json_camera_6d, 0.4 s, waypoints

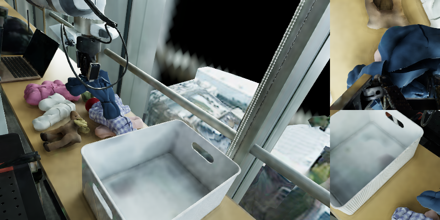R -274 -98 730, -22 84 49, -60 -52 61, 46. Camera 554, 22 -85 -48
{"arm": {"position": [-0.274, -0.098, 0.730], "rotation": [-0.771, 0.161, -0.617, -0.598, -0.515, 0.614], "gripper": 0.046}}

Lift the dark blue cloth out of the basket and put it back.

{"arm": {"position": [-0.210, -0.164, 0.662], "rotation": [-0.762, 0.159, -0.628, -0.608, -0.511, 0.608], "gripper": 0.006}}
